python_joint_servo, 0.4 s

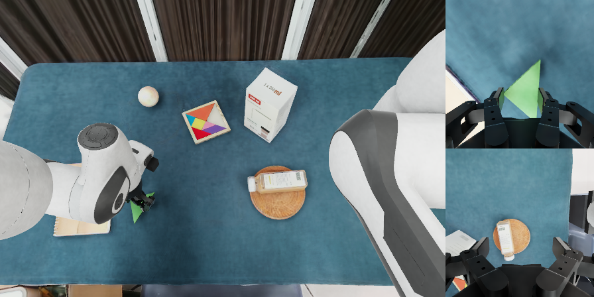R joints -1 -41 0 -154 -1 113 46, 330 -257 319, 0 -2 -100, -100 3 0, 85. L joints 21 2 -23 -164 8 159 -29, 321 236 49, -12 4 -99, -44 -90 2, 45. Camera 118 -16 871, 41 2 -91, 3 -100 -2
right.servo_j([-0.016, -0.716, -0.003, -2.682, -0.015, 1.968, 0.805])
right.gripper.move(0.085)
left.servo_j([0.363, 0.033, -0.400, -2.864, 0.146, 2.772, -0.500])
left.gripper.move(0.045)

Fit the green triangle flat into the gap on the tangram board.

left.servo_j([0.300, 0.139, -0.441, -2.595, 0.139, 2.516, -0.804])
left.gripper.move(0.020)
